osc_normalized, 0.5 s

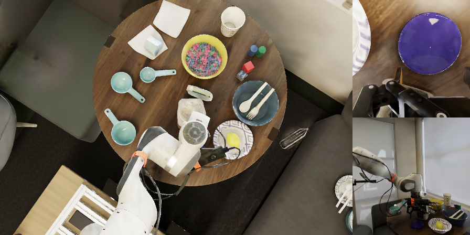R 470 -9 36, 0 1 -100, -84 55 1, 88. Camera 346 -30 1481, 12 8 -99, 55 -83 0

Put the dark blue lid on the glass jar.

[0.014, 0.007, -0.124, 0.000, 0.000, 0.000, -0.99]
